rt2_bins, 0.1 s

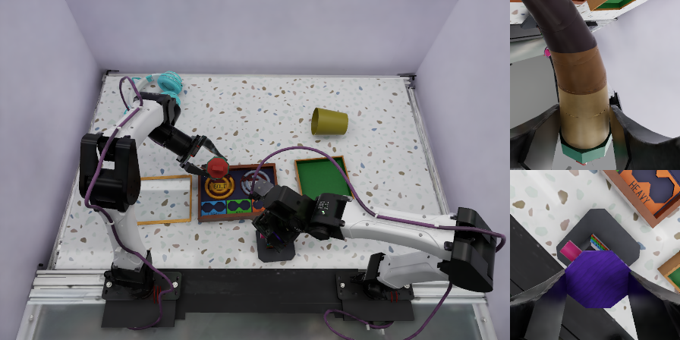R 119 -46 102, 29 41 -86, 77 -64 -5, 62. L 267 111 174, -30 -79 -54, 76 -54 36, 49. Camera -170 24 964, 48 -1 -88, 0 -100 1

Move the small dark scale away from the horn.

0 128 128 129 129 128 128 195 128 128 128 128 128 128 235
